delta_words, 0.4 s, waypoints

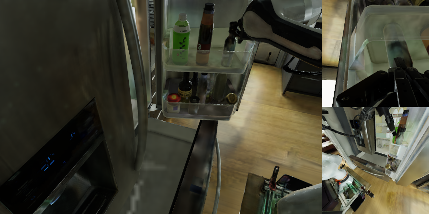R 288 384 780, -3 84 53, -100 -7 5, 0. Camera 1066, 0 68 74, 100 0 0

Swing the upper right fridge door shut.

R right 20 down 52 away 13 tipaway 2 ccw 4 tipleft 4 open 1
